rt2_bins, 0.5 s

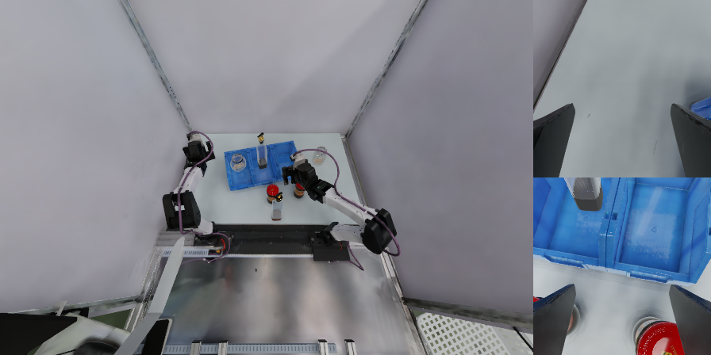R 307 -103 194, 82 36 -44, 40 -92 0, 87. L 428 396 193, 83 31 -46, 35 -94 -1, 87. Camera -196 20 977, 52 1 -86, 1 -100 0

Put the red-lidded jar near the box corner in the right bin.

0 102 98 129 123 143 121 0 128 128 128 128 128 128 0
